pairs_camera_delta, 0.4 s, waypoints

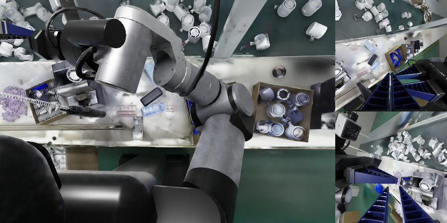R -288 -162 466, -80 -29 52, 59 -30 75, 23. L -300 -181 467, 78 -12 62, 63 12 -77, 5. Camera 855, -6 -10 -99

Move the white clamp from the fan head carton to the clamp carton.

R: position x=+14 y=-1 z=-7 rotation rx=-10.7 ry=-5.0 rz=+5.4 grip=+1 | L: position x=+0 y=+0 z=+0 rotation rx=-0.1 ry=-0.1 rz=+0.0 grip=-5
